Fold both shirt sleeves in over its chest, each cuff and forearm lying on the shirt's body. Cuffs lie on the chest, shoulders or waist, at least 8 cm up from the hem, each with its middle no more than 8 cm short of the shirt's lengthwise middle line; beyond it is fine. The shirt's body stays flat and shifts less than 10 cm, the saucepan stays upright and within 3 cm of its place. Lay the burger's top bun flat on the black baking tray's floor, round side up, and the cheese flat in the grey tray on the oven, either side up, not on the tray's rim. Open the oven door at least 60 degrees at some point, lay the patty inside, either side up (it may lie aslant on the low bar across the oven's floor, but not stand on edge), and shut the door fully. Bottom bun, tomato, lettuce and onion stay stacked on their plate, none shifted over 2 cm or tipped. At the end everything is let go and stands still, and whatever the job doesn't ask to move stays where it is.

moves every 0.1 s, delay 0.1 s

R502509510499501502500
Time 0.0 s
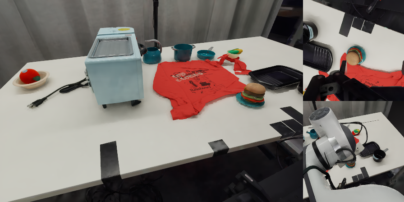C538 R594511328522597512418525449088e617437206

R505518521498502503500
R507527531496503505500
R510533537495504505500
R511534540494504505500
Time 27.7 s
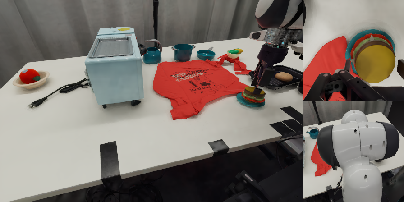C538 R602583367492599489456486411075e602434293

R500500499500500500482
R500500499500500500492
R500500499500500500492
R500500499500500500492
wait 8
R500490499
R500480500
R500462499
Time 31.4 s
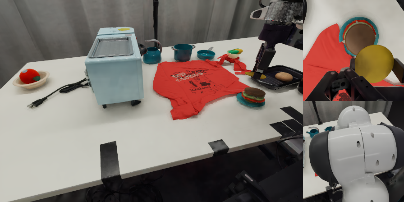C538 R594565367492599489450487415063e601428280

R434455505501514498490
R436456505501515498490
R436458506501515498490
R443464507501513498490
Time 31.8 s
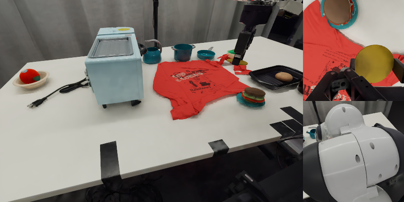C538 R574552368493599492438489422063e598426273

R450471507501512498490
R455476507500511498490
R469484507500508499490
R468486508500507499490
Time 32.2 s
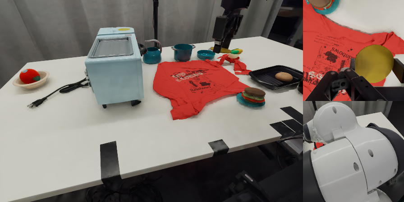C538 R558542369494600494429491431063e596425270

R464486508500508499490
R457485508499509499490
R464489508499507499490
R461491509499507499490
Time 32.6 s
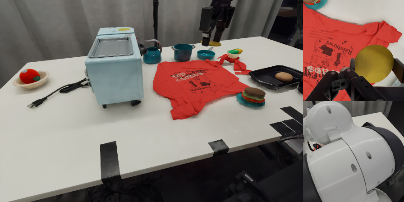C538 R549537370494600496423493437063e595425270

R459493511499507499490
R453493511499509499490
R461497511499506499490
R459497511499507499490
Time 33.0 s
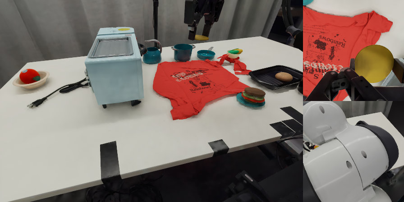C538 R538533371494600497418494443063e593426271

R457498511499508499490
R451496512499509498490
R459499511499506499490
R457500511499506499490
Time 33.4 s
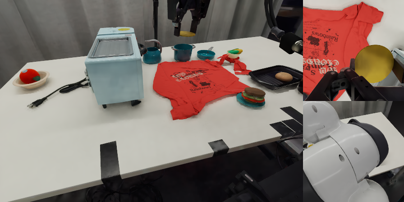C538 R527530372496600498414495450063e590427275

R455501512498508499490
R450501512498509499490
R457502511498507499490
R455504511499507499490
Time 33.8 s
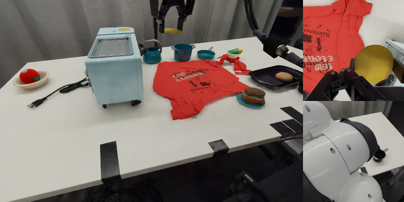C538 R516528373496600499410496457063e586430279

R453505511499507499490
R448505511499508499490
R457506510498506500490
R455507511498507500490
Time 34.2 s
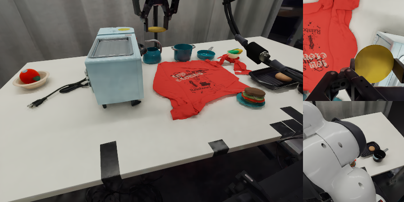C538 R504527374498600500407498464063e581433283

R453508512498508499490
R448508512499509499490
R456509511499506499490
R454510511499506500490
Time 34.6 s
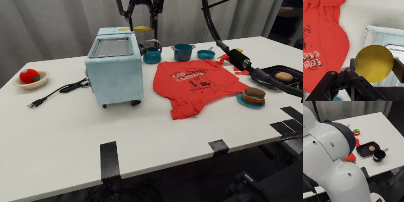C538 R493526375499600500404499471063e575437288

R456510511498507500490
R457509512498507500490
R460509511498506500490
R467510511498505500490
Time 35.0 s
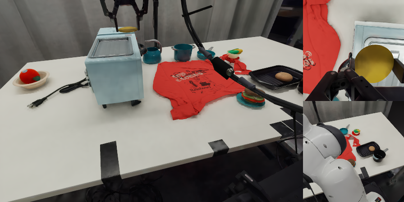C538 R482527376499600501402499478063e569443292

R472510511499504500490
R476510510499504500490
R479509510499503500490
R481509509
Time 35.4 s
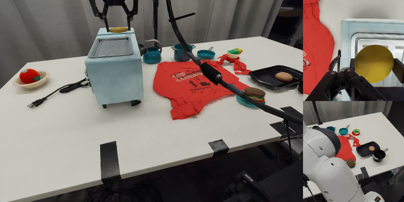C538 R475527377499600501402500482063e564448295

R483509508498502500490
R484510508
R484510508499502499490
R486510508
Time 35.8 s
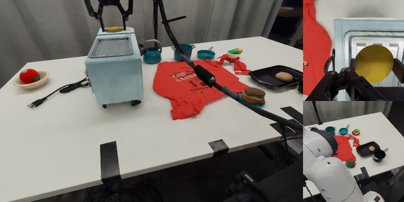C538 R472527377500600501401500484063e561451297

R488510507
R491510507
R494510507
R496510507
